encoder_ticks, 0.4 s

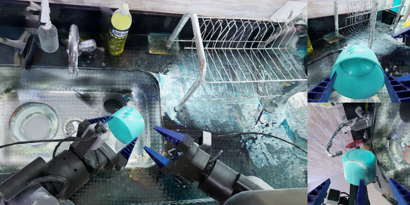R joints 4 -47 38 -132 -37 5 2, 302 4 287, 65 74 -15, -29 6 -96, 103. L joints 17 22 0 -134 74 50 135, 332 77 282, 62 -75 -23, -74 -66 13, 83. Camera 147 191 1031, 31 -24 -92, -7 -97 23
2098,1509,2482,544,1627,2110,2075,103,2237,2293,2048,523,2895,2612,3589,83

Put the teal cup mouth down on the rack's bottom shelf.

2025,1591,2500,615,1629,2141,2074,103,2237,2293,2048,522,2895,2612,3589,70
